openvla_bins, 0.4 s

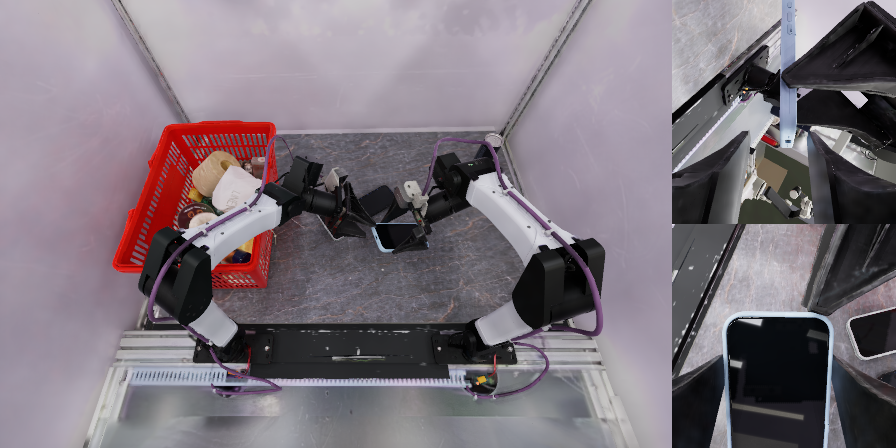R 128 26 726, -87 42 24, -28 -84 46, 75. L 71 6 734, 91 23 34, 41 -56 -72, 39. Camera 851, -3 -49 -87

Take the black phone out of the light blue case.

128 128 128 128 128 128 104 141 132 132 126 130 135 117
